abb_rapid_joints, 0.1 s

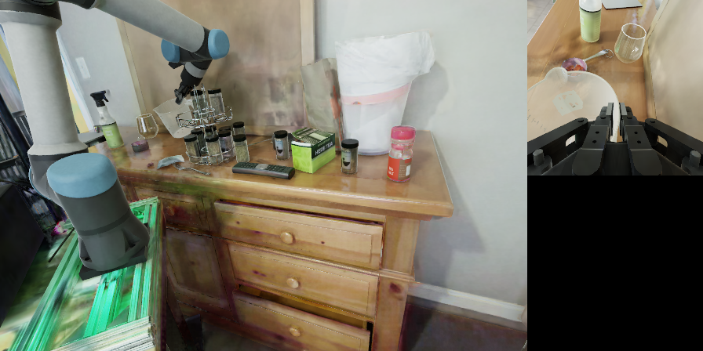R joints -144 -79 104 -109 -43 249, 237 559 188, -49 55 -68, 63 76 16, 7. Camera 224 -609 355, 24 86 -44, 94 -32 -12
MoveAbsJ [-144.1,-78.8,103.6,-108.5,-43.0,249.0], vmax, fine, tool0;
g_MoveTo 6.7;

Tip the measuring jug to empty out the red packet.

MoveAbsJ [-144.0,-76.1,101.8,-106.8,-42.6,252.9], vmax, fine, tool0;
g_MoveTo 0.0;
